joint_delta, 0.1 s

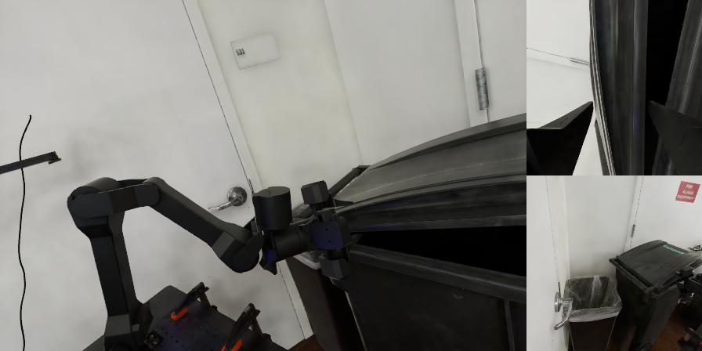R joints -42 104 48 45 -18 71, 405 -292 157, 90 -39 -20, -29 -17 -94, 62. Camera -37 -538 428, 68 70 -24, 62 -72 -32

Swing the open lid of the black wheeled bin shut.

R495515505510491527499
